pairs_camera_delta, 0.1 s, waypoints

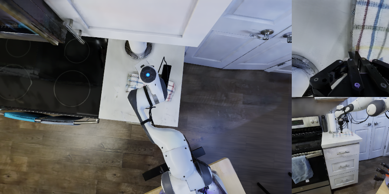R 27 -117 1134, 6 -6 100, -18 98 7, 9. Camera 1162, -1 -8 -100

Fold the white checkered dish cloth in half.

position x=-2 y=-4 z=+11 rotation rx=-0.6 ry=-1.2 rz=+0.2 grip=-8
